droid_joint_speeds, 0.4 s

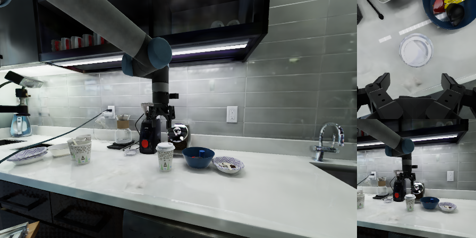R joints -172 -77 99 -112 -90 345, 531 212 219, 0 0 -100, 39 -92 0, 85. Camera 307 -313 310, 52 85 -10, 85 -52 0

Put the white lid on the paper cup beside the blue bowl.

done
